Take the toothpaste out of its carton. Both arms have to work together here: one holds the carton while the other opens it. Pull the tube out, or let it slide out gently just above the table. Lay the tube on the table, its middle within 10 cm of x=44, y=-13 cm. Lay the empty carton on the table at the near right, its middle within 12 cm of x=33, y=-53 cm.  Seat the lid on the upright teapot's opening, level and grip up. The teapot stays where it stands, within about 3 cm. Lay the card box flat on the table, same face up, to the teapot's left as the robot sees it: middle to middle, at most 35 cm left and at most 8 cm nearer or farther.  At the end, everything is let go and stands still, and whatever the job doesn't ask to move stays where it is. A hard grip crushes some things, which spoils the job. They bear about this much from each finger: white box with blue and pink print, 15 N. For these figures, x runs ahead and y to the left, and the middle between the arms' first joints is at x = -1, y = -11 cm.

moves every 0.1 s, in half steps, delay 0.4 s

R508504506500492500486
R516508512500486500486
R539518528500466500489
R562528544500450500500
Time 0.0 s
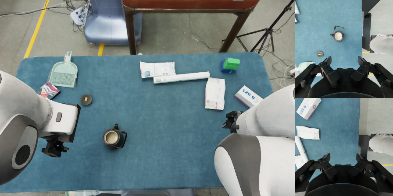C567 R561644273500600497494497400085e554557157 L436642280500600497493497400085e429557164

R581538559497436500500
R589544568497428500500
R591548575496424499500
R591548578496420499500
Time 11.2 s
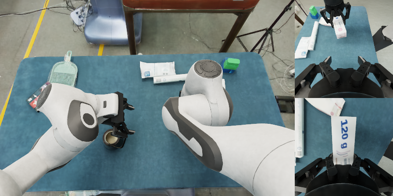C567 R534682308501600495521495402056e552552215 L489669299562578504506500400085e431550205

R484490508509512502500 L518518522501500493500
R490492510509508502500 L510508516
R490492510509504502500 L508504509
R490492510509504502500 L506504505
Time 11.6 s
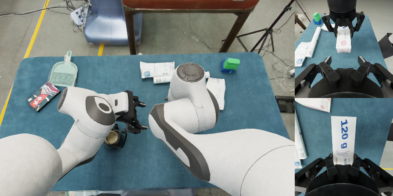C567 R526681306501600496502496400056e550552214 L498677305569572505508500400085e438551217

R490492510510502503500 L505506504
R491492508509502502500 L505506504
R495494503506500502500 L502506504
L503504502
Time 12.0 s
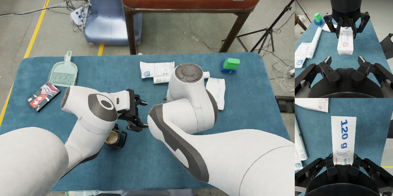C567 R526681306501600496500496400056e550552214 L499677306570572506508500400085e439552220

hold
hold
hold
hold
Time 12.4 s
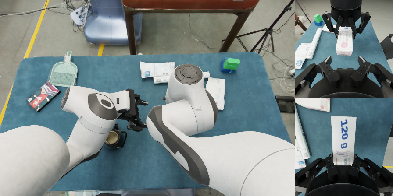C567 R524680307500600499499499400056e550552213 L499678307570571505508500400085e439552221

hold
hold
L506506499
L513514500
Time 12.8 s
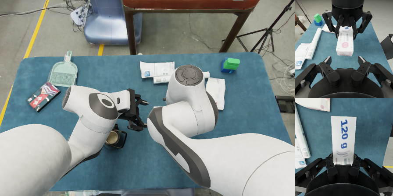C567 R524680307500600500499500400056e551551212 L499678307571571505508500400085e440553221

L520526501
L527536501
L532542505
L533544506
L529540508
L527536508
L517526508
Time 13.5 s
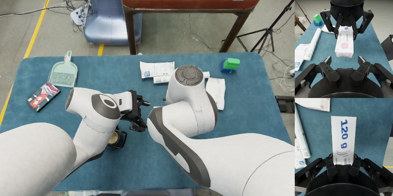C567 R524680307500600500499500400056e551551212 L502681306572570505508499400085e442554224

L509518507503498505500
L502512507503498505500
L501508506503498505500
L499506504
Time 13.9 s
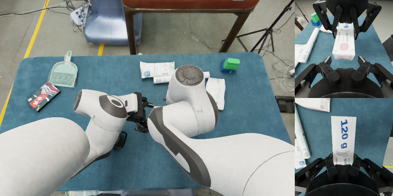C567 R525680307500600500499500400056e551551212 L507685307572569504507498400085e445555227

L499506504
L500506503
L500504500
hold
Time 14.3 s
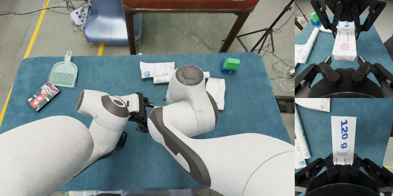C567 R525680307500600500499500400056e551551212 L507686307572570505507499400085e446556228

hold
L496500502
L498500503
hold
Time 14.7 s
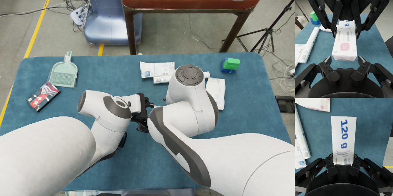C567 R525680307500600500499500400056e551551212 L507687307570571506508500400085e446556228

hold
hold
hold
hold
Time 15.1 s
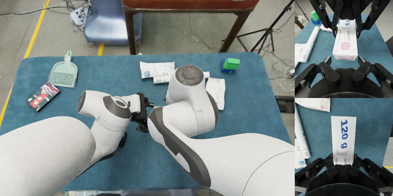C567 R525680307500600500500500400056e551551213 L507687308570571506508500400085e446556228

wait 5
L501500493498502499478
L503500487498502499478
L503500487498500499481
L503500487498500499490
L502500488
L499500489
